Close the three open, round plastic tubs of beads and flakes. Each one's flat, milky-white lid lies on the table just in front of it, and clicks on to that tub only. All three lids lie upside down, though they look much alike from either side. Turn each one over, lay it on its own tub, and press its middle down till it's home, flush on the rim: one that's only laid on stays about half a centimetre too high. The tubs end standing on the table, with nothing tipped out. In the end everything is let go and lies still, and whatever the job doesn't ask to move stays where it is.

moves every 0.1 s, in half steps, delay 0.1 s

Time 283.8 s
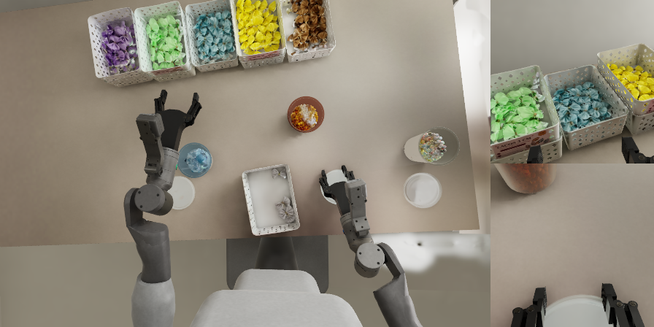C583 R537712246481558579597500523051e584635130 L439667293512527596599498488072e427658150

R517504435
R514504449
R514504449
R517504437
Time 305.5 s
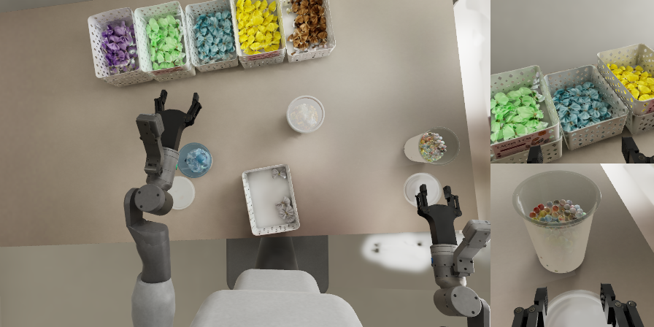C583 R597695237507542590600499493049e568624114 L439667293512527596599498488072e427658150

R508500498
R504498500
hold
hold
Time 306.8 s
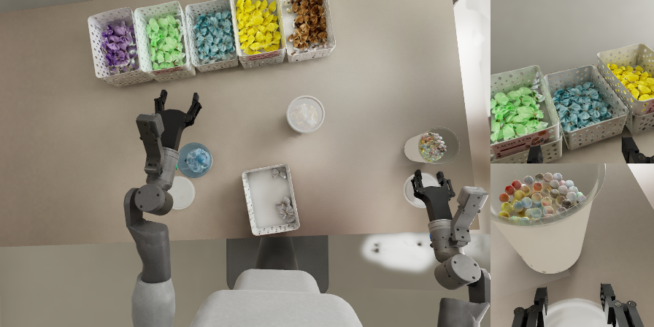C583 R599710247507558581600500491049e576633123 L439667293512527596599498488072e427658150

R498516502
R499512488
R497510480
R496508460
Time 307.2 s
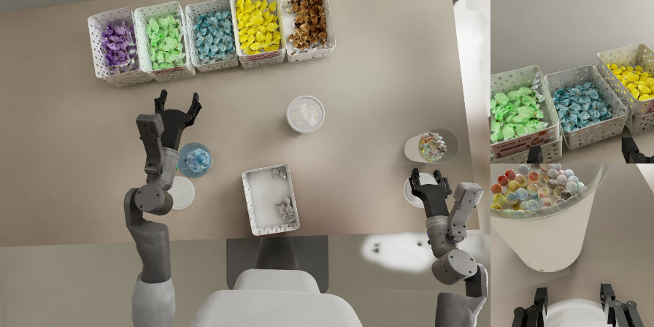C583 R599712246507558581600500491049e575633123 L439667293512527596599498488072e427658150

R495506446
R495504432
R494504424
R496504448
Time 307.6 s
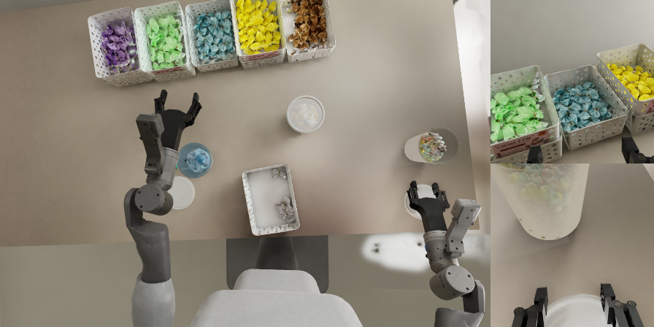C583 R598712235507558581600500491049e573628118 L439667293512527596599498488072e427658150

R496504450
R495502438
R495502438
R496502450
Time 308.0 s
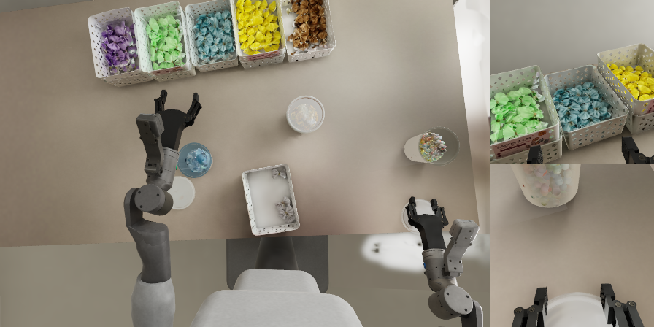C583 R597712224507558581600500491049e570622113 L439667293512527596599498488072e427658150

R497494470500498500500
R499486482502498498500
R501476488506502502500
R498472490508506506500
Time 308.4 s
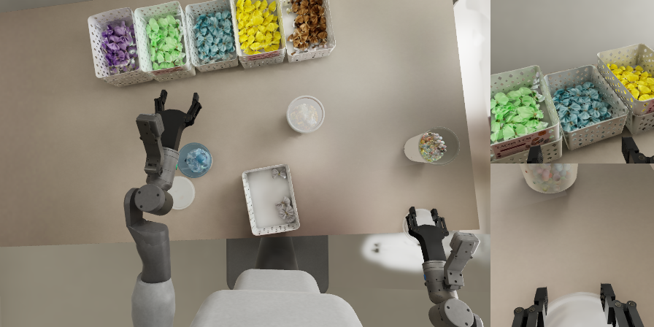C583 R597709220506556582600501491049e568618111 L439667293512527596599498488072e427658150

R499478482509512514500
R497484474511516523500e492478490
R500490466511518527493e494478490
R494496462511516531493
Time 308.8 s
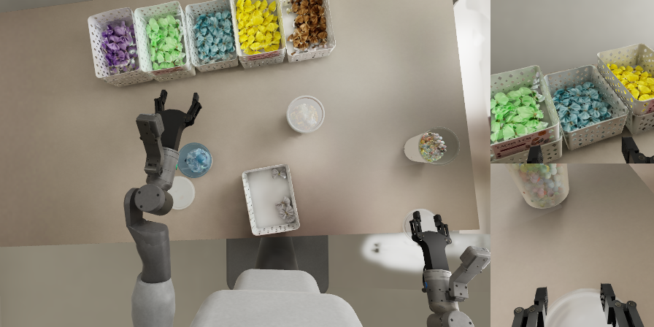C583 R597705216507550586597517482047e565615109 L439667293512527596599498488072e427658150

R494494460513518531490
R498494460513518531494
R498498462510518533494e498484494
R500498462510518533500e504486496
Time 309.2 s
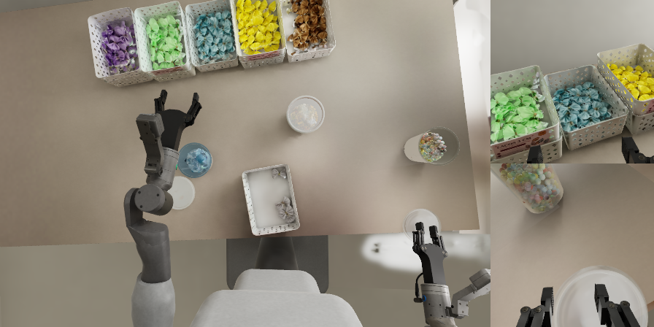C583 R596703210509543590587541472037e562613107 L439667293512527596599498488072e427658150

R494504464510514533500
R494508464510514533500
R494510466510514533500
R495508470512514535500e508502502
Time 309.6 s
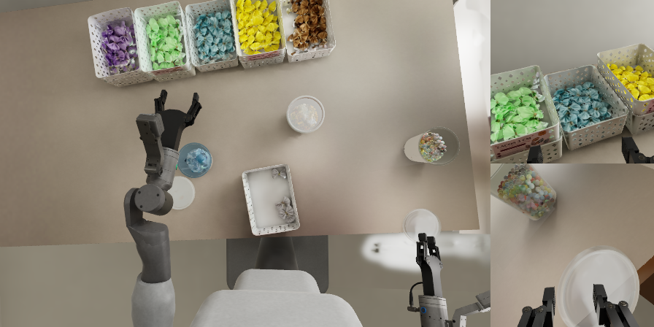C583 R595703203508537593571563469035e562612107 L439667293512527596599498488072e427658150

R495508472510514535495e514500503
R493510474509510528495
R493508478505506520500
R495508484505506518500
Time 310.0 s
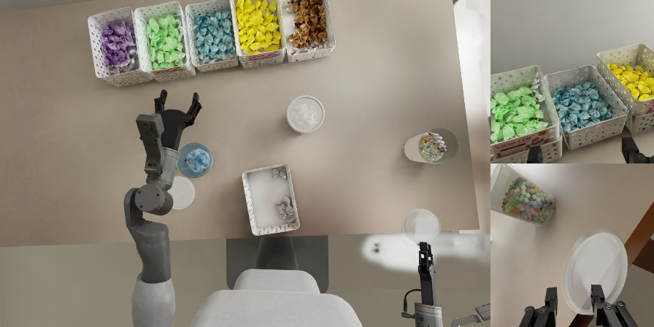C583 R595704198509532594554578468031e563613107 L439667293512527596599498488072e427658150

R497504486505506518500
R497506484505506518500e516500503
R497504486505504514500e520498503
R493506488503502512500
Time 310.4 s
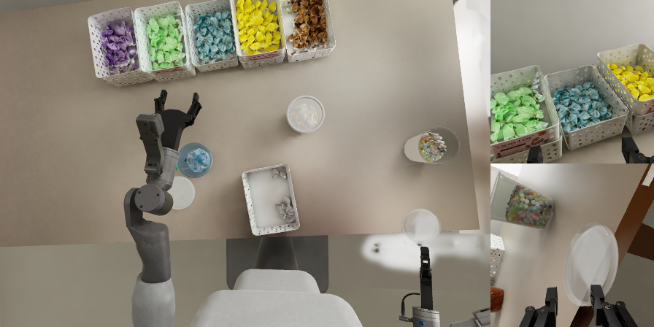C583 R595704195510528595543585470031e563613108 L439667293512527596599498488072e427658150

R495506488503502512500
R496504494502502508500
R498502498
hold
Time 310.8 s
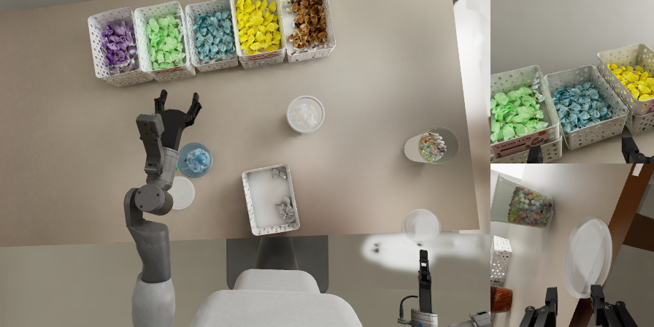C583 R595705194510527596538588471031e564614108 L439667293512527596599498488072e427658150

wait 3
R498506500502500506500
R500510500504502510500
R504518500507506520500
R504524500511508529500
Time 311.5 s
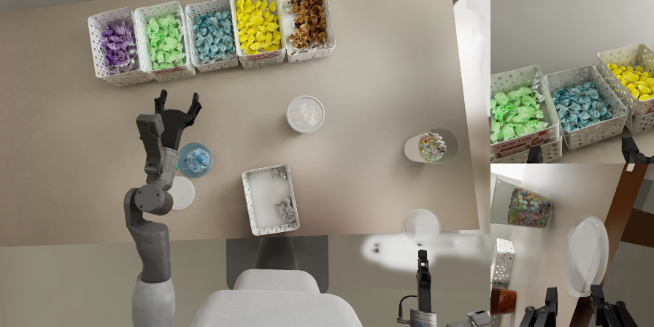C583 R595707194510526596530591472031e565616109 L439667293512527596599498488072e427658150

R504528502512508533500
R506530504512506533500
R505524512509504526500e521534523
R507518520507504520500
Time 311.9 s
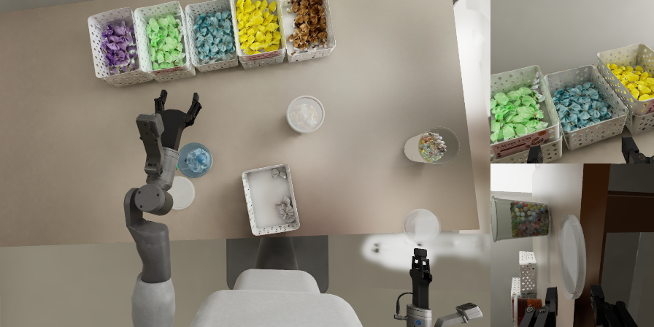C583 R596712194510520597507598479031e567623113 L439667293512527596599498488072e427658150

R503510528505502514500
R503506530502502510500
R503502524
R501498518502500504500
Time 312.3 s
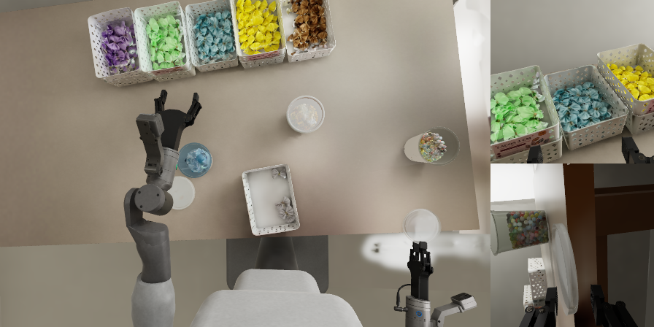C583 R596713199510520598499598480031e568625115 L439667293512527596599498488072e427658150

R501498512502500502470
R502498508500500500470
R502498506500500498482
R502500502500500498492
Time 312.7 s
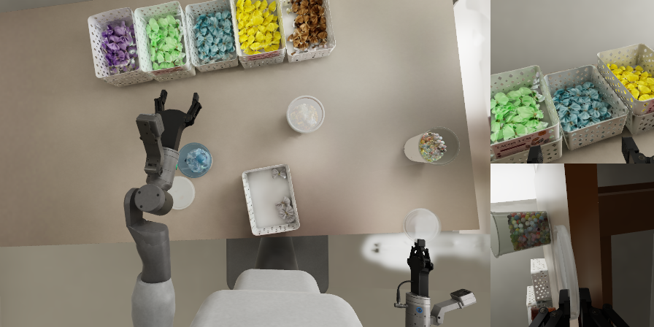C583 R596713201510519598498598481009e569626115 L439667293512527596599498488072e427658150

R502492502500498496492
R502486504500498494492
R504470510499496486493
R503458514497496480493
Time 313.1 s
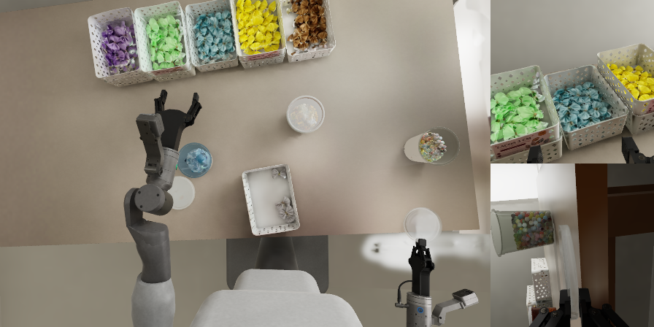C583 R596710202510519598503598481007e568623114 L439667293512527596599498488072e427658150

R501450514497494472494
R499448512496492466494
R501450512496490462494
R501450514496490462494
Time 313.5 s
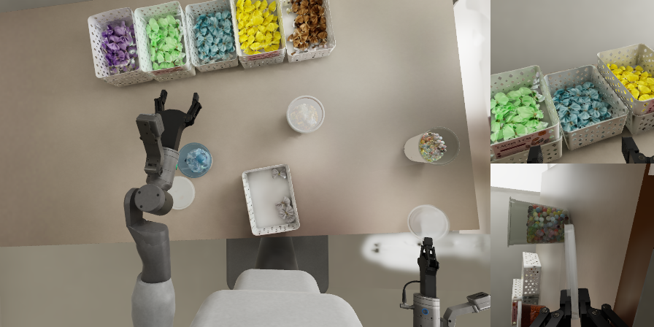C583 R596701205509520598526594479007e568617110 L439667293512527596599498488072e427658150

R501450514498490462494
R499448514498490460494
R501450514496490460494
R501450514496490462494
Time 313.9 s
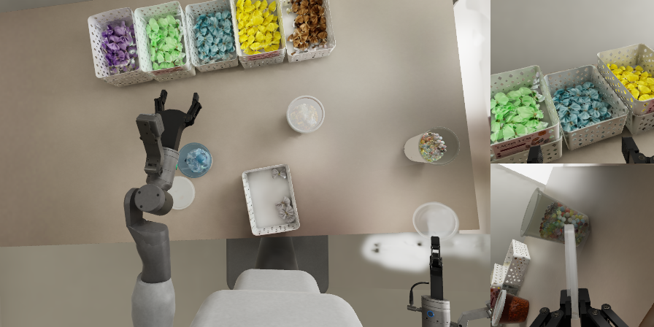C583 R596691208507520598553582479007e568610107 L439667293512527596599498488072e427658150

R501450514498490462494
R499450514498490462494
R501450514498490462494
R501450514498490460494
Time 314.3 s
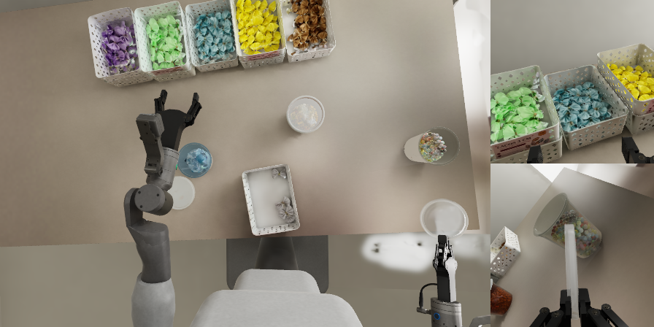C583 R596681211506520598574564482007e567604105 L439667293512527596599498488072e427658150

R501450514498490460494e478478491
R499450514498490462494e472480491
R503450514498492462494
R503450514498492460494
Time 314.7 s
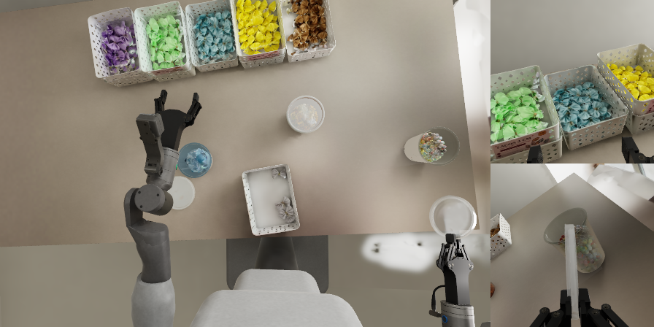C583 R596672214505521598590541487007e564599104 L439667293512527596599498488072e427658150

R501456518500490460494
R501462524500490462494
R500478534498490462494e484518501
R500488540498490460494e486534503
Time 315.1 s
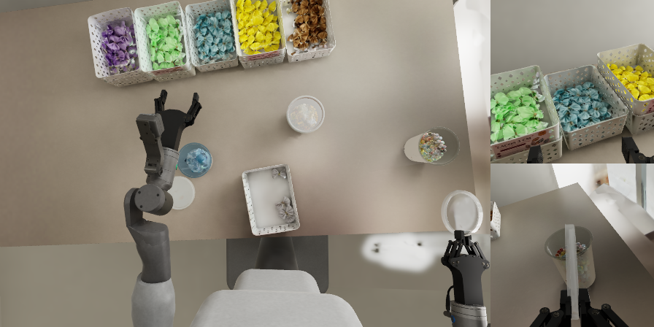C583 R595666218503522597599513494007e562598104 L439667293512527596599498488072e427658150

R502494546502490460494
R500496550502490462494
R500498552502490462494
R500498552500488462494
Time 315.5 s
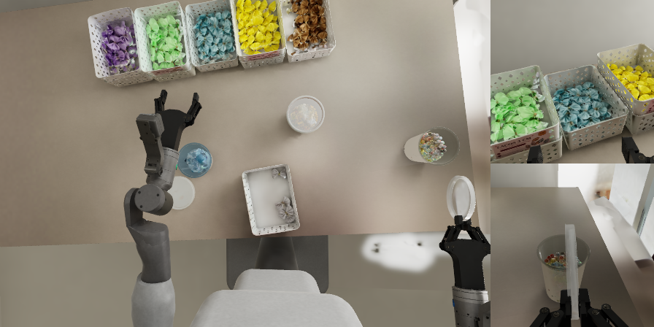C583 R595666227503522598599485501007e562605105 L439667293512527596599498488072e427658150

R500498550500488462494
R500498550502490462494
R500498550502490462494
R500500550502490462494
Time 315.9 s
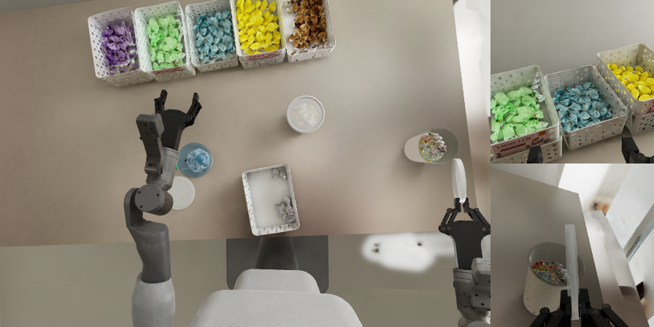C583 R595667236501522597591458508007e565613108 L439667293512527596599498488072e427658150

R500504546502488462494e533530520
R500508540500488462494e535524520
R498514532500490462494
R499516528500490462494
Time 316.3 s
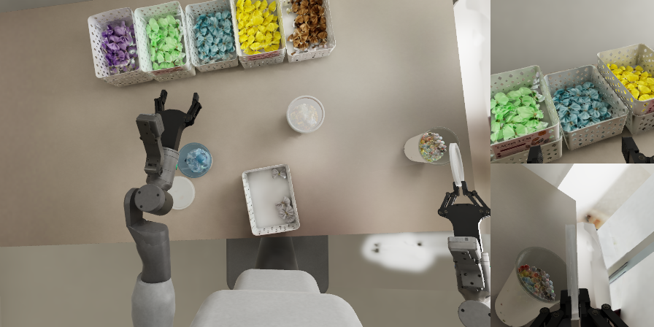C583 R595668244500522598574435515007e569619111 L439667293512527596599498488072e427658150

R499518526500490464494
R501516522502490468494
R499512516501494478494
R499510514501494482494
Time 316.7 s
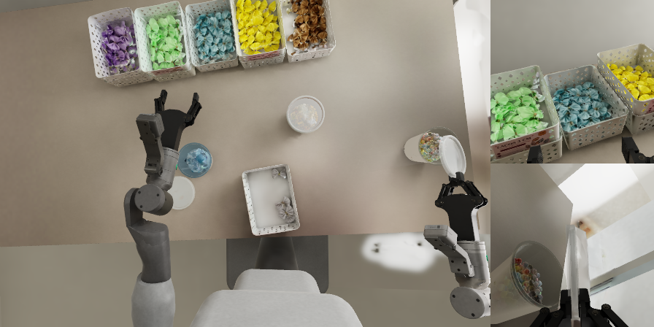C583 R595671248499522598557420519007e571623114 L439667293512527596599498488072e427658150

R499510514501494482494
R499510512499494482494
R500508510499496484494
R502508510501496486494
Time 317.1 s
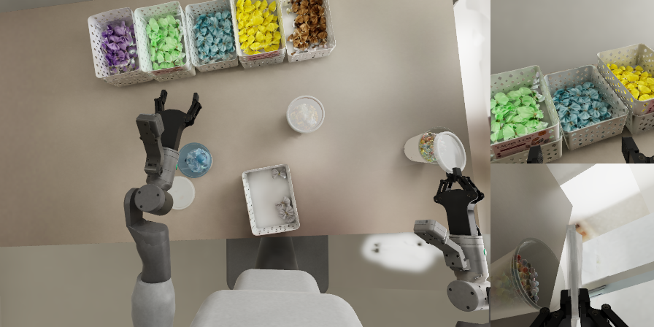C583 R595673250498523597546414521007e573625116 L439667293512527596599498488072e427658150

R500508510501496486494
R500506506500498492494
hold
hold
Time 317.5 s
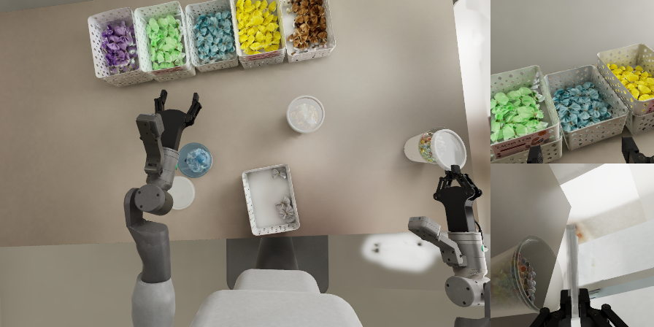C583 R595674251498522597541411521007e573626117 L439667293512527596599498488072e427658150

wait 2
R500504502500498492494
R500506504501496486494
R500512506503494478494
R500516508503494470494
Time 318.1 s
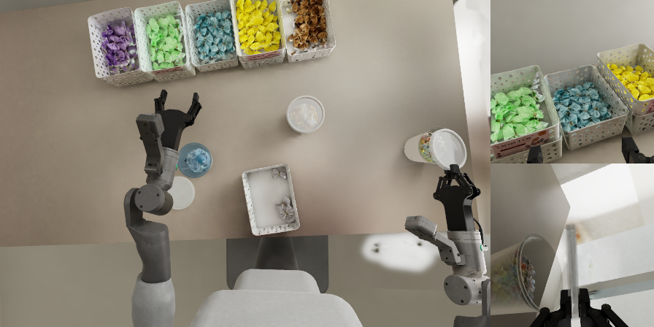C583 R595675252498521598531407521007e574627118 L439667293512527596599498488072e427658150

R500518508504494468494
R500516508504494468494
R500518508503494470494
R500516508503494474494
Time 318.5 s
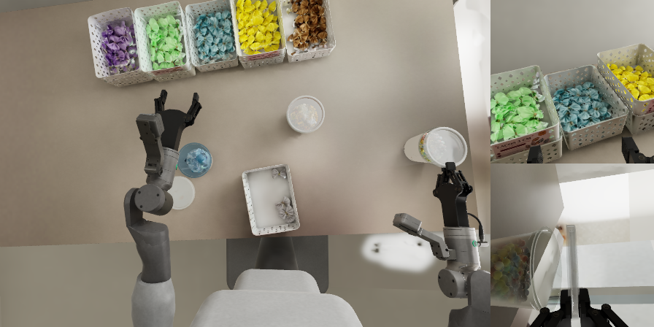C583 R595679253498519598507402519007e575629119 L439667293512527596599498488072e427658150

R500516506501496484494
R500516504
R500514502
R500512502
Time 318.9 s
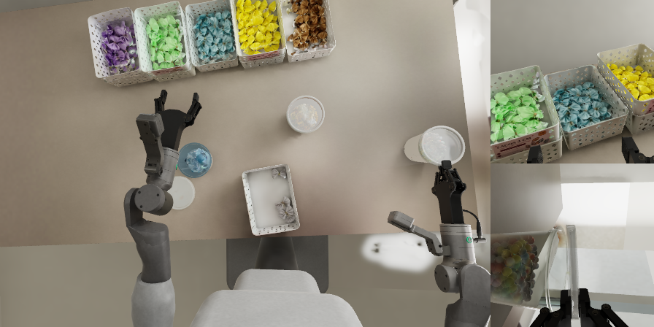C583 R594682254498519598500402519007e576631121 L439667293512527596599498488072e427658150

R500506500500500500514
R500502500500500500507
R502500500500500500505
hold
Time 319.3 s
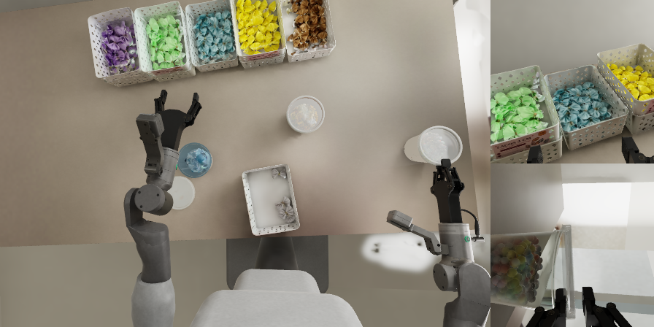C583 R594682254498519598500402519014e576631121 L439667293512527596599498488072e427658150

hold
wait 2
R500500494
R501500488
R501502476
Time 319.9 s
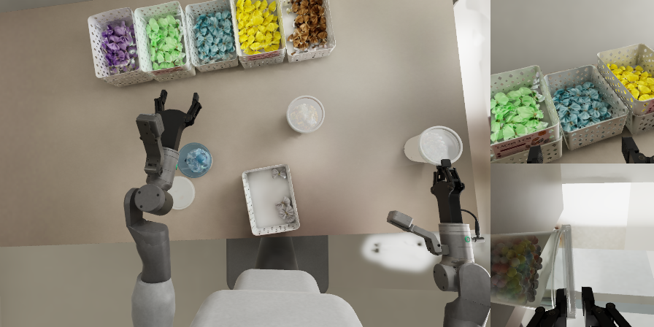C583 R595682253498519598500402519014e575630121 L439667293512527596599498488072e427658150

R502502468
R499492472494502506500
R499484480487504513500
R498474496483506521500e511468482
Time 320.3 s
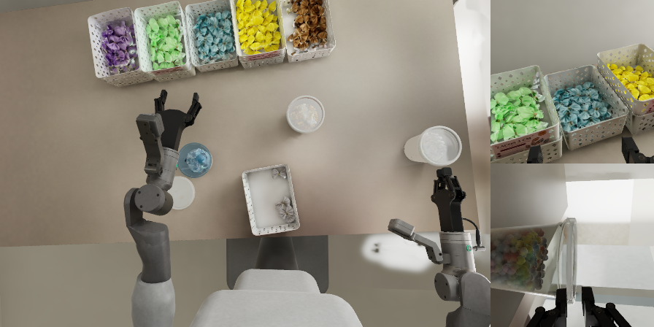C583 R595681249498523597505403523014e575627118 L439667293512527596599498488072e427658150

R498474504479506527500e517472489
R495480516477506527500
R499490524477510525500
R497492530479512525494
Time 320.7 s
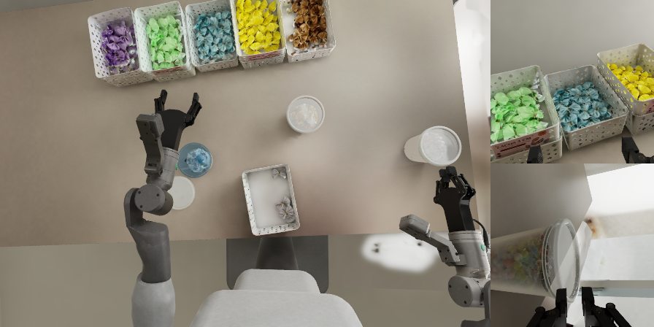C583 R595679251499540592527412538014e578624117 L439667293512527596599498488072e427658150

R494490532481512525494
R496490532481512525495
R496490532479514525500
R498496534479514523495
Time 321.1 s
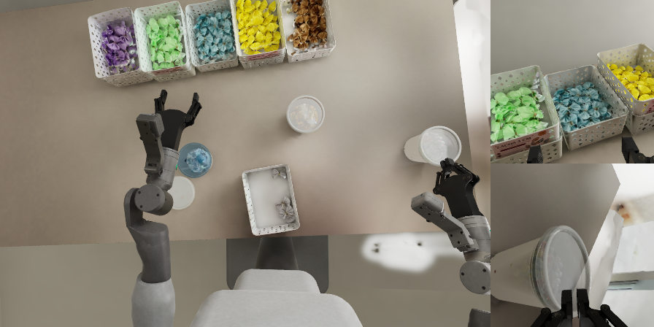C583 R595680256499554584547426548003e582629123 L439667293512527596599498488072e427658150

R496500536481516523500
R498510538479518523500
R494514536481516521500
R497508526489508514500
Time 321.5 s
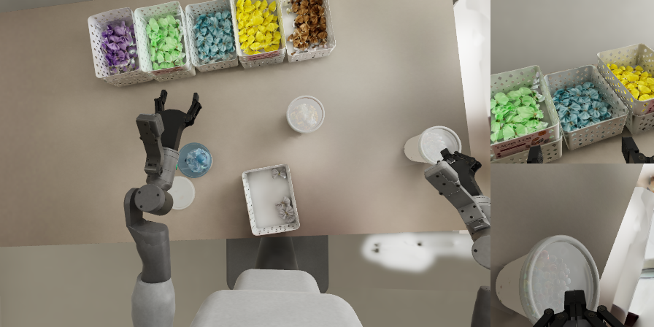C583 R595682262499567575564443551000e586635131 L439667293512527596599498488072e427658150

R497512518492506510500
R499518512490508510500
R498512510494506506500
R498510506
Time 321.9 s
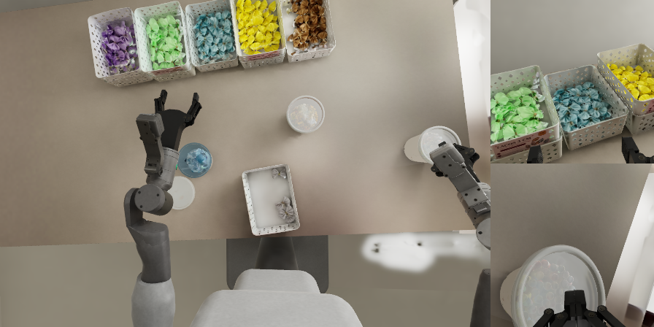C583 R595684265499570571570450551000e589638137 L439667293512527596599498488072e427658150

R498514500
R498512498
R498514494
R498512494
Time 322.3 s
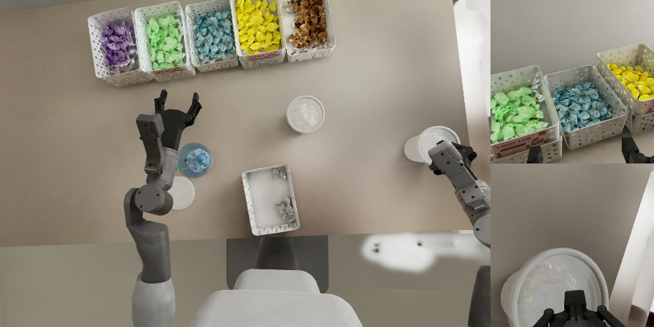C583 R595686265499570571570450551000e588639138 L439667293512527596599498488072e427658150

R498514492
R499518488
R499518488
R499518486
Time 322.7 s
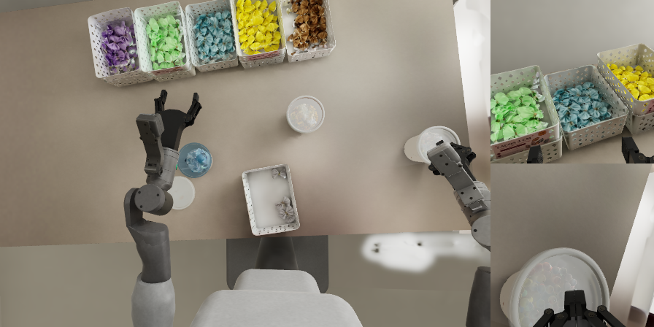C583 R595686265499569572569448550000e588639137 L439667293512527596599498488072e427658150

R499518488
R499518488
R499518488
R499516488
R499516488
R499516488
R499518488
R499518488
R499516488
R499516488
R499516488
R499516488
R499516488
R498510490 L498504490
R498502494498500502500 L495508478
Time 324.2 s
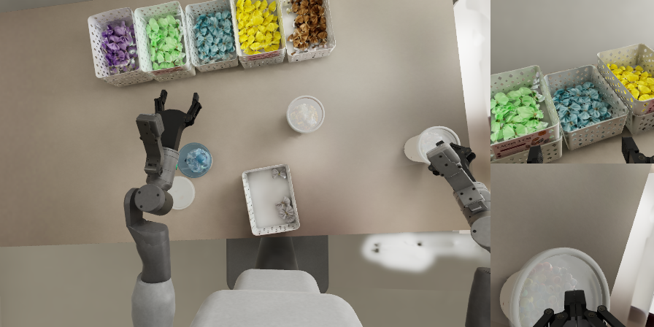C583 R595686265499569572569448550000e587639136 L439667292512527596599498488072e427657148

R498482490506500502514 L490516453496500502500
R499462484514500501509 L485520437494500502500
R501468488512500501507 L488516453
R501472474512500501524 L488518451496498500500
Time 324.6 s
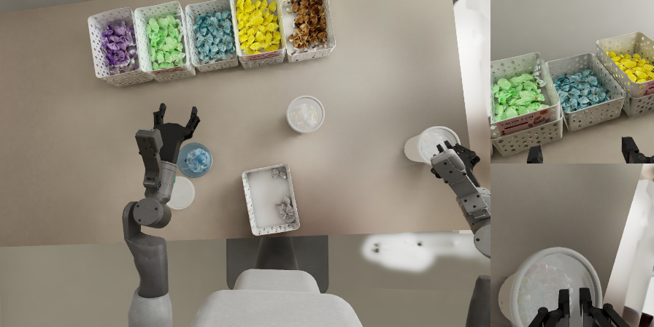C583 R595682263498564577570446547009e583637131 L436671283512529595599498488072e426653139

R502464462516500501524 L487518439496498500500
R502464452516502501516 L485524429494500502500
R502468450514502501532 L483526429492500502493
R501470446514502501529 L483526429492500502493
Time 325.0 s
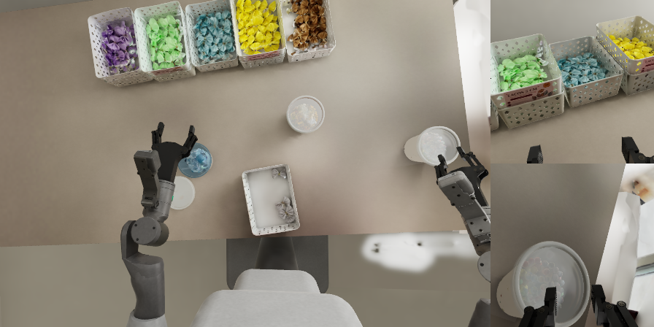C583 R595674256498554584570441540042e575632123 L434674271511532594599498489071e426646128

R503470446512502501519 L485524429494498502495
R504480458508502500515 L485524429494498500500
R503486472506500498512 L483526427494500500500
R501488478506500500508e493470480 L483526429494500502500
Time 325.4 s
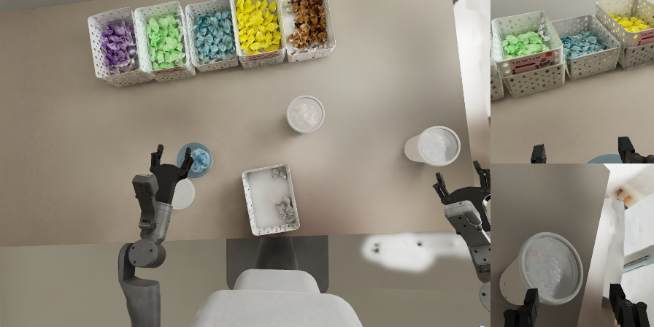C583 R595669248498548588570438536071e568626115 L431679257511535593599498489066e427636118

R501492486e505474486 L481530429492498502494
R498500492 L481532431492498502494
L483532437492498502500e491448472
L481544443490498502494e487460479
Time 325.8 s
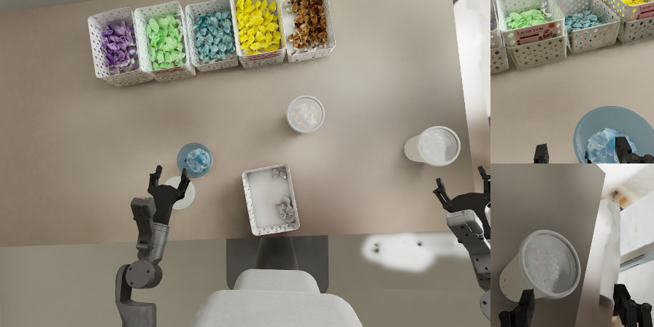C583 R595668246498547588570438534072e568623113 L428684244509539591600499491061e428626111

L480550449488500501495
L480550455488500501500
Re512490497 L487530473494500502500
Re514488497 L489526481496500500495
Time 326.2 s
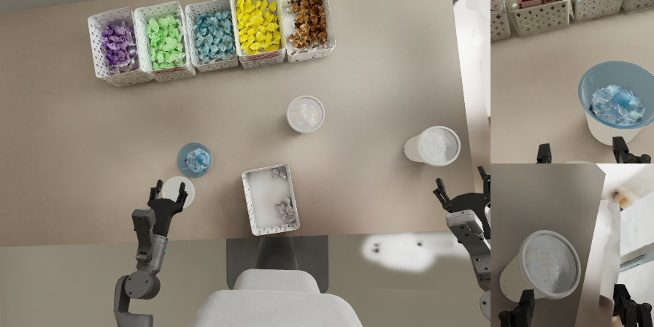C583 R595668246498546589570437534072e568623113 L424692236509545589600499491057e426621108

L489528483494500500495
L487532483494498502500
L491526488494498502500
L494520492
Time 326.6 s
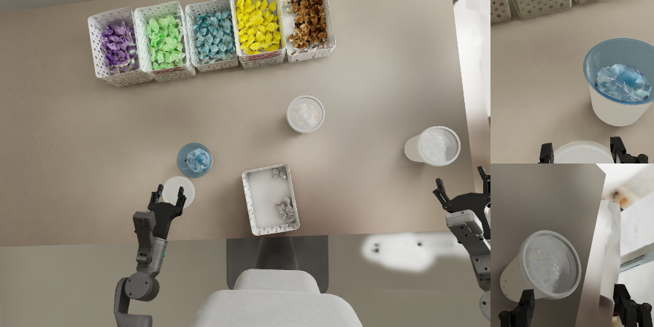C583 R595668246498547588570438534072e569622113 L422698233508549587600499491053e426621108

L496514494
L496514494498500500500
L496514496
L496514496496500500500
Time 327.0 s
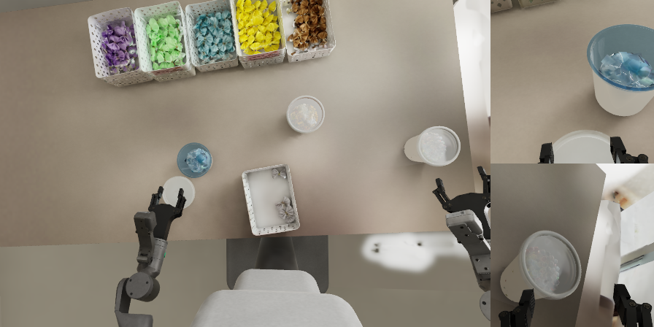C583 R595668246498547588570438534072e570622113 L421701232507550586600499492053e426621109

L496512496
L498508498
L498504498
hold
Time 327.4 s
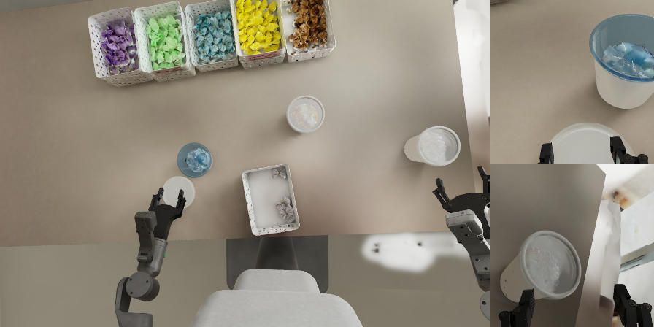C583 R595668246498547588570438534072e570622113 L421702231507551586600499492053e426622109

hold
hold
L502506508498500502500
L503510516496500502500
L508520534492500500500
